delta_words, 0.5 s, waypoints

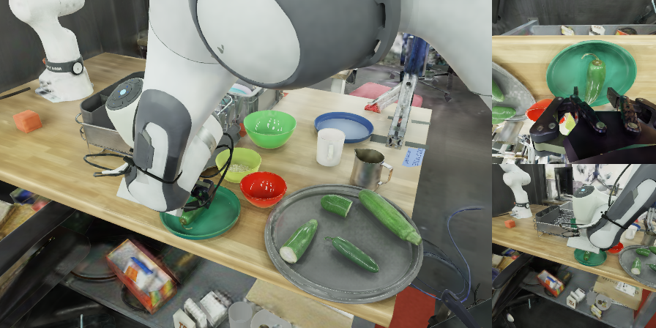R -116 549 669, 20 91 35, -89 2 45, 59. Camera 602, 0 56 83, 100 0 0

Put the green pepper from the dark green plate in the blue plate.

R left 2 down 30 away 9 tipaway 1 ccw 1 tipleft 1 close 1
